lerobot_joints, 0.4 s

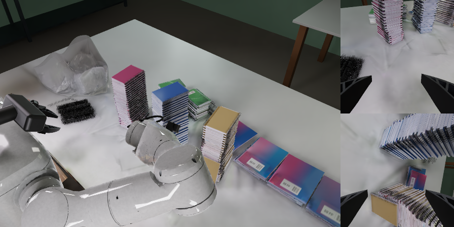R joints 31 -49 -43 -121 46 44 3, 476 -87 215, 64 19 -75, 73 16 67, 89. L joints 122 -79 -153 -121 2 29 -84, 258 408 154, 75 -33 -58, -40 -92 0, 90. Camera -70 -608 1038, 54 52 -66, 70 -72 -1
{"right_j1.pos": 30.7, "right_j2.pos": -48.9, "right_j3.pos": -43.5, "right_j4.pos": -121.2, "right_j5.pos": 46.4, "right_j6.pos": 44.4, "right_j7.pos": 3.3, "right_grip.pos": 99, "left_j1.pos": 122.1, "left_j2.pos": -79.0, "left_j3.pos": -152.7, "left_j4.pos": -121.1, "left_j5.pos": 1.7, "left_j6.pos": 29.0, "left_j7.pos": -83.5, "left_grip.pos": 100}

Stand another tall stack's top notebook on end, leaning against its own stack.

{"right_j1.pos": 25.5, "right_j2.pos": -51.0, "right_j3.pos": -28.0, "right_j4.pos": -117.7, "right_j5.pos": 72.4, "right_j6.pos": 54.6, "right_j7.pos": -10.4, "right_grip.pos": 100, "left_j1.pos": 122.1, "left_j2.pos": -79.0, "left_j3.pos": -152.7, "left_j4.pos": -121.1, "left_j5.pos": 1.7, "left_j6.pos": 29.0, "left_j7.pos": -83.5, "left_grip.pos": 100}
